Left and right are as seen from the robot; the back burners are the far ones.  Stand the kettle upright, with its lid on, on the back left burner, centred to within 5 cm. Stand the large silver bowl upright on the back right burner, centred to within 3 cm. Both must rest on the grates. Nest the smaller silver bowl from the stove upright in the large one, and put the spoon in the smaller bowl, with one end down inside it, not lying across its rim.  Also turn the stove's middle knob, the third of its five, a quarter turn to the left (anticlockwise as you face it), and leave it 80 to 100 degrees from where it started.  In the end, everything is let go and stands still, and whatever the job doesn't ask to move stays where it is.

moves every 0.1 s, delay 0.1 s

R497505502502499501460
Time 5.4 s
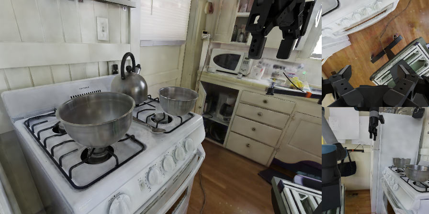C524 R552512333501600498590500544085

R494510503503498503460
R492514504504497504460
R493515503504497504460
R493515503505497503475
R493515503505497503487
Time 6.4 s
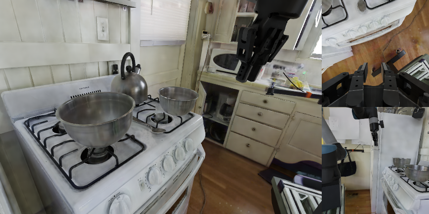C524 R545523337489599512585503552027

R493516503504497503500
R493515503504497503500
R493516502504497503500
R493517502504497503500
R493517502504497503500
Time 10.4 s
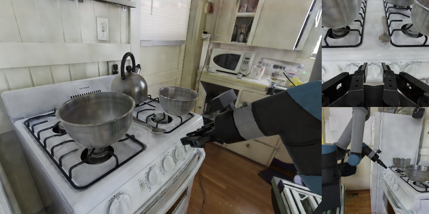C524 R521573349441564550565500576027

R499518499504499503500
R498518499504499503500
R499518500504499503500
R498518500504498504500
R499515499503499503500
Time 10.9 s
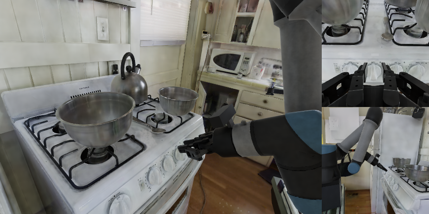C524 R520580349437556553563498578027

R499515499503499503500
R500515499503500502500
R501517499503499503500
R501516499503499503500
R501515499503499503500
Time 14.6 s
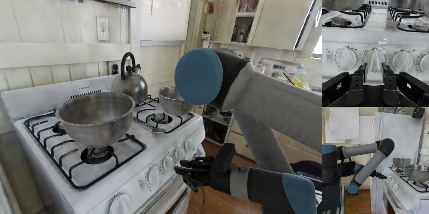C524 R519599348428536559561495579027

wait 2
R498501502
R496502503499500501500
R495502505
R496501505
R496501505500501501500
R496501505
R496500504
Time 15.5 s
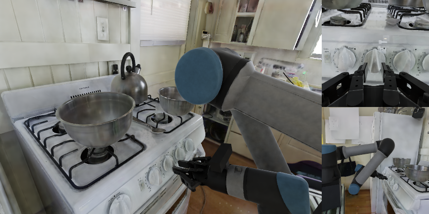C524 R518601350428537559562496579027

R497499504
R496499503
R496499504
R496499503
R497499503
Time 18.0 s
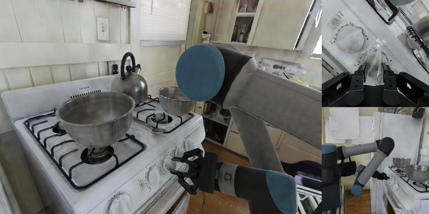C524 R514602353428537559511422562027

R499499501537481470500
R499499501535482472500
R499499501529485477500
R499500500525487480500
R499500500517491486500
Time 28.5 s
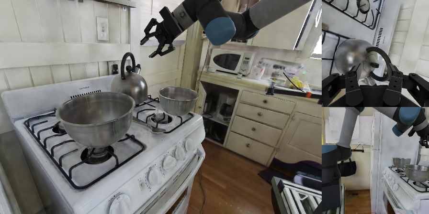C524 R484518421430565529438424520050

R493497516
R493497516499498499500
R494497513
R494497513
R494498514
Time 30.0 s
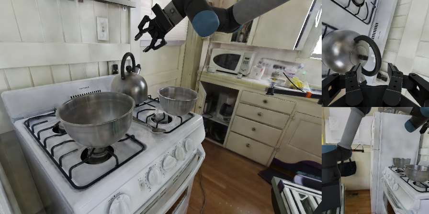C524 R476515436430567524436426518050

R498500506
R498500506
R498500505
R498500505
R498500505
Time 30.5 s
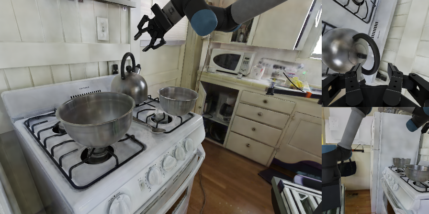C524 R475514438430567524435426518050

R499500504499499500500
R499501504
R499501504
R499501504
R499500504
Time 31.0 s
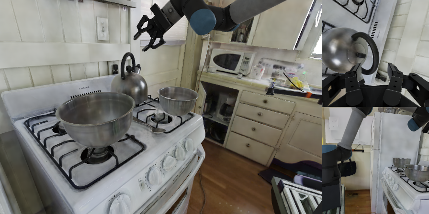C524 R474514439430567523435426518050

R499500504
R499500504
R499500504
R499500504
R499501504
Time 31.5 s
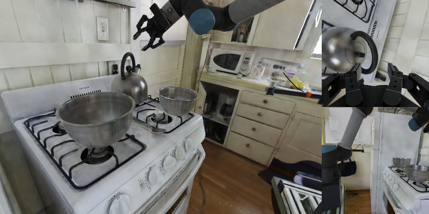C524 R474514440430567523435426518050

R499501504
R499501504
R500500503
hold
hold
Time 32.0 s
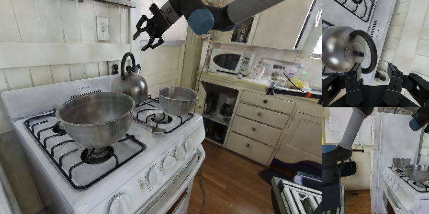C524 R473514441430567523435426518050

hold
R496505502500499500500
R492509502
R488512502
R487511501501499500500
R490507501
R491507501
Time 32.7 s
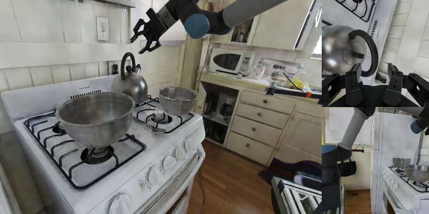C524 R470518442430568522435426517050

R491507501
R489509501
R490508501
R491507502
R492507501
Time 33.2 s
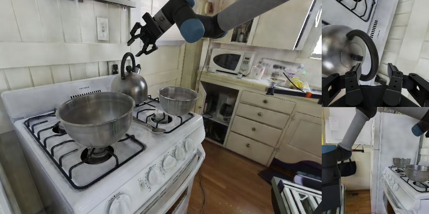C524 R466521443430568522435426517050

R493505501
R494504500
R494504501
R494504500
R494504500
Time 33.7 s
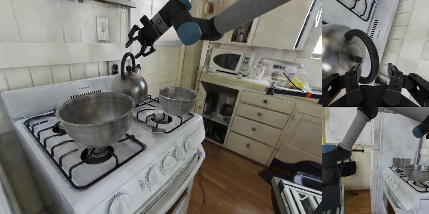C524 R464524444430568522435426517050

R494503500
R494504500
R495503500
R496502500
R496502500
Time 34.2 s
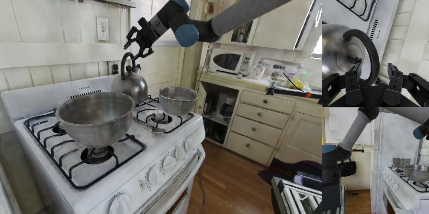C524 R463525444430568522435426517050

R496502500
R496502499
R496502500
R496502499
R496502500
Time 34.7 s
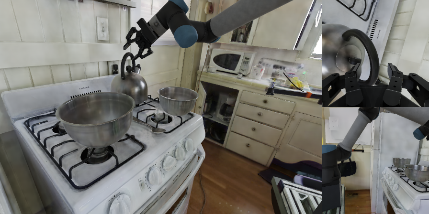C524 R462526445430567522435426517050

R496502499
R496502500
R496502500
R497502500
R497503499
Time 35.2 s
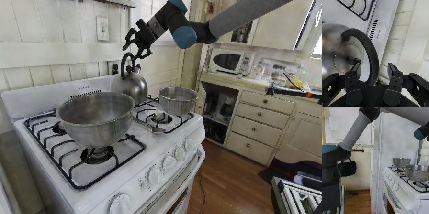C524 R461527445430567522435426517050

R496502499
R497502499
R497501499
R498501499
R498501499
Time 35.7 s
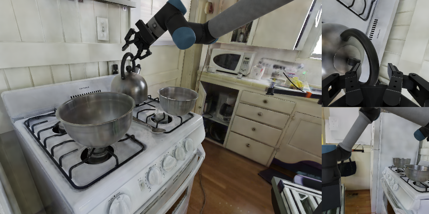C524 R460527445430567522435426517050

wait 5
R500500500501500500460
R500500500501500500460
R500500500500500500460
R500500499500500500468
R500500500500500500482
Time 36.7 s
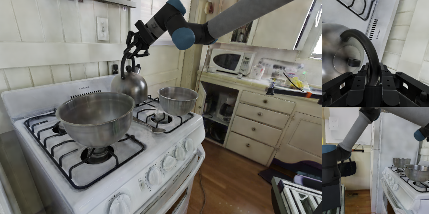C524 R460528445430567523435426516018

R501500500500500500482
R501500500500500500482
hold
hold
hold
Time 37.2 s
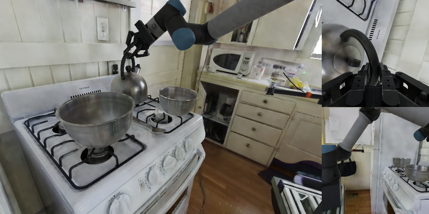C524 R460528445429567523435426516018

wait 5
R500494499
R499488499
R498483498
R497481498
R493483495
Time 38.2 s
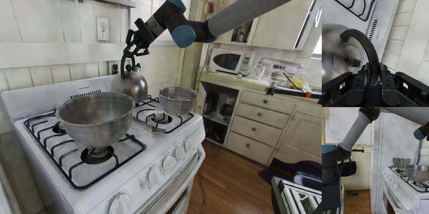C524 R460526444430568522434427517018

R490484492
R487485489501499501490
R487485488
R486485489
R489485491
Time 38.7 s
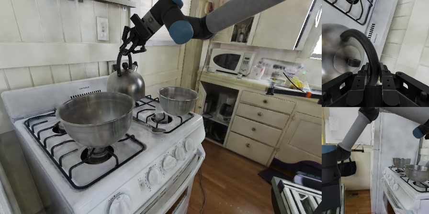C524 R456523441430568521434427517018

R489487491501499501490
R488489490
R486490488501498501490
R486492488
R486494488
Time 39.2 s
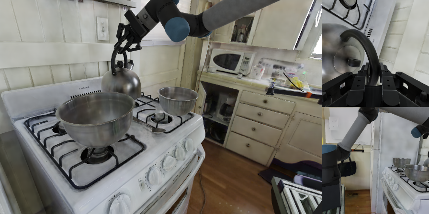C524 R451521436430568520433427516018

R485494488
R485495489
R489495493501499501490
R489496493
R488496491
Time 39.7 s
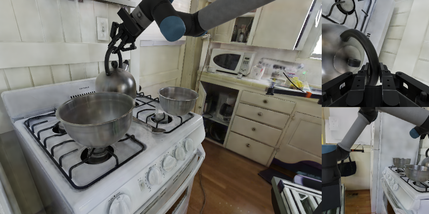C524 R446521431430568520433427515018

R486497488
R486496488501499501490
R485496489
R485496489
R485497489501499501490
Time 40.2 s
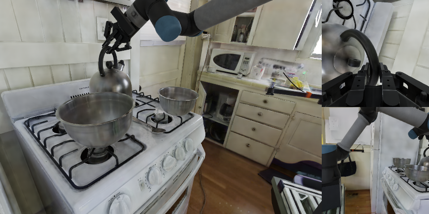C524 R441521426430568519433427514018

R489496492
R489496493
R488496492501499501490
R486497489
R485496488
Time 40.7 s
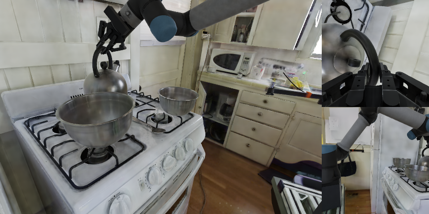C524 R437521422429568519433427513018

R486496488500499501490
R485496489
R486497489
R489497492
R489497492501499501490
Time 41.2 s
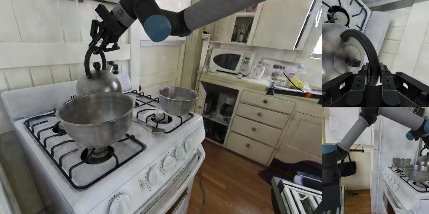C524 R431521416429568518433427513018

R488497491
R485497488
R485496488
R485496489500499501490
R485496489
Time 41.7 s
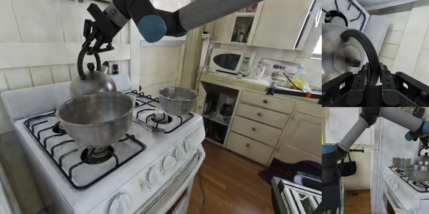C524 R427521412429568517433427512018

R486497488500498501490
R489497491
R489497492
R488497491
R486498488
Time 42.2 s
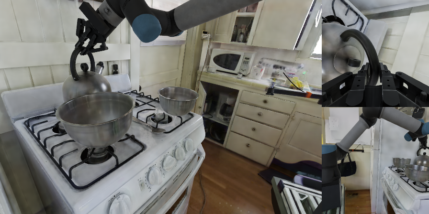C524 R423521408429568516433427511018

R486498487
R486498488501499501490
R485497488
R485497488
R489496492
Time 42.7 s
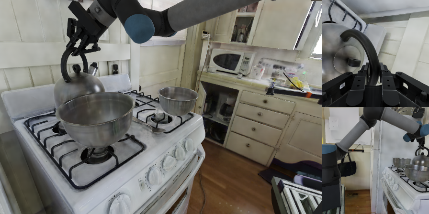C524 R417522403428568516433427510018

R490497492500499501490
R489497492
R487497489
R488497490
R490497491501499501490
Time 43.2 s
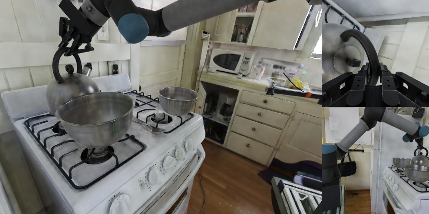C524 R413522399428568515433427510018

R490498492
R491497493
R491497494
R492497495
R493497495500499501490
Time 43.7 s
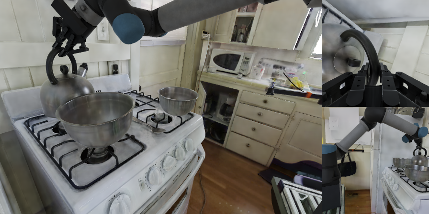C524 R410522396428568515433427509018

R494497496
R494497496
R494497496
R494497496
R495497496
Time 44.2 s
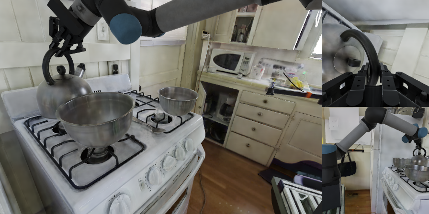C524 R408522394428568514433427509018

R495497496
R495497496
R495497497
R495497497
R496497497
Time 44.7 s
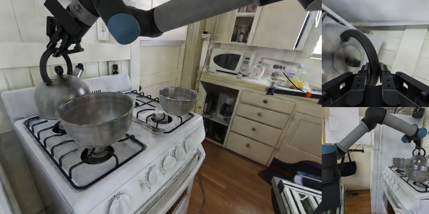C524 R407522393428568514433427508018

R496497497
R496497497
R495497497
R495497497
R495497498
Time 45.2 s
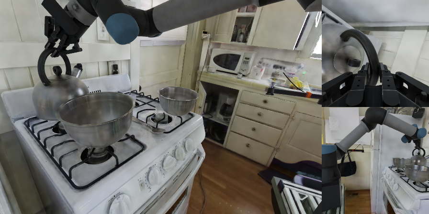C524 R406522392428568514433427508018

R496497497
R496497497
R496497497
R497497499
R498497499
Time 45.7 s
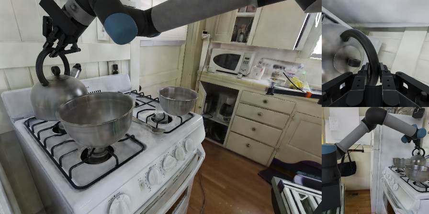C524 R406522391428568514433427508018

R498497499
R498497499
R498497500
R499498500
hold
hold
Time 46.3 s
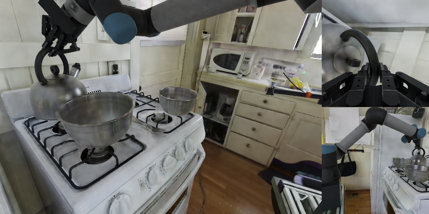C524 R405522391427567514433426508018

hold
R500502499500499500490
R499504499
R499506499
R500507500500499500490
R500506500
R500506500
R501506501
